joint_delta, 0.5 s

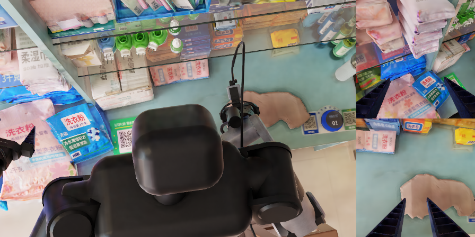R joints 19 -23 20 -125 7 68 -69, 251 -264 152, 49 -12 -86, 4 -99 16, 41. L joints 51 43 43 -125 110 48 145, 253 406 396, 76 -33 -56, -39 -92 2, 103. Camera -5 -16 1628, 16 -3 -99, -15 -99 0

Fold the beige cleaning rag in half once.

R447538538597536539532489
